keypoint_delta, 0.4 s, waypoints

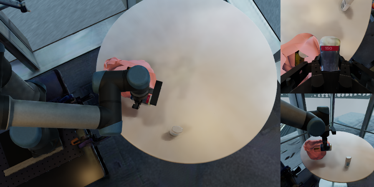R -4 1204 295, 1 100 -1, -28 0 -96, 39. Camera 1395, 0 97 25, 100 0 0

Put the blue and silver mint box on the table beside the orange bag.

R519611402488500464510501538
